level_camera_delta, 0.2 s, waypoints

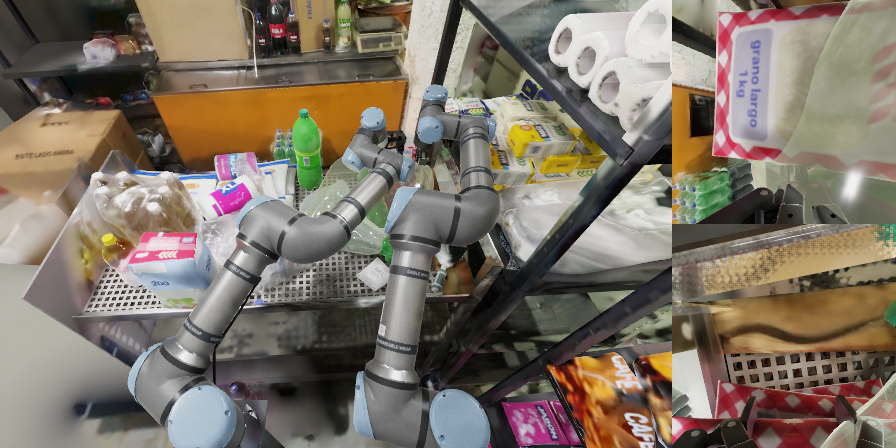R 305 823 998, 0 100 7, -10 7 -99, 70. L 166 824 1029, 19 89 42, 0 43 -90, 0. Camera 940, -1 76 65, 100 2 0

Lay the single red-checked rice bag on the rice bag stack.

R494507500500499501501 L510502496500501499501
